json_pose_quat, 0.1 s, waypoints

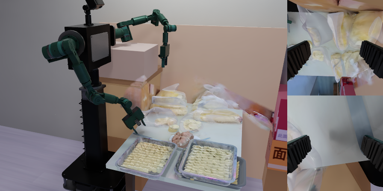R 298 76 41, 28 41 -87, -49 -71 -50, 80. L 362 478 453, -1 -1 -100, -5 100 -1, 80. Camera 960 -1608 967, -33 88 -34, 94 35 0
{"right": {"position": [0.298, 0.076, 0.041], "rotation": [0.247, -0.922, 0.289, -0.076], "gripper": 0.080}, "left": {"position": [0.362, 0.478, 0.453], "rotation": [0.003, 0.023, -1.000, 0.004], "gripper": 0.080}}

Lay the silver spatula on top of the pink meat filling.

{"right": {"position": [0.298, 0.074, 0.038], "rotation": [0.246, -0.924, 0.283, -0.073]}, "left": {"position": [0.362, 0.478, 0.454], "rotation": [0.003, 0.023, -1.000, 0.005]}}
